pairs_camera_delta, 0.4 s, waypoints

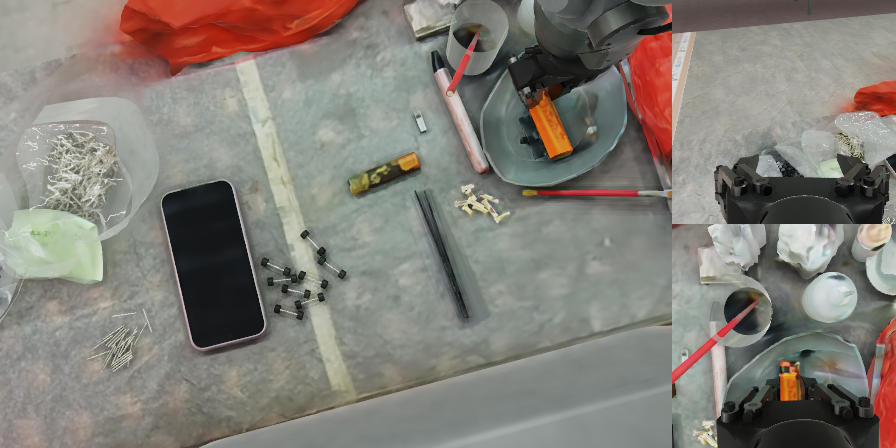R 206 -126 1116, 1 22 98, 93 -35 7, 23. L -386 86 871, 0 -67 74, 100 -2 -2, 89. Camera 1092, 0 -19 -98

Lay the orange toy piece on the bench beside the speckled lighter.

R: position x=+0 y=-9 z=-38 rotation rx=+0.3 ry=-0.3 rz=+0.0 grip=-23
